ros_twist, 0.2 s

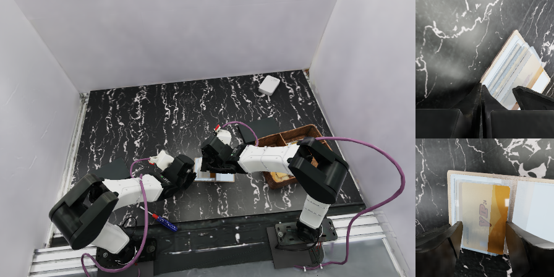R 272 -5 34, 54 26 -80, -4 -94 -33, 52. L 252 67 18, 63 -19 -76, 49 -67 57, 0. Camera -143 26 891, 54 -4 -84, -10 -99 -2

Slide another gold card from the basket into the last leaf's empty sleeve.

right_twist: {linear: {x: 0.000, y: 0.003, z: 0.000}, angular: {x: 0.00, y: 0.00, z: 0.00}}
right_gripper: {position: 0.052}
left_twist: {linear: {x: -0.003, y: -0.001, z: 0.000}, angular: {x: -0.02, y: -0.02, z: -0.02}}
left_gripper: {position: 0.000}
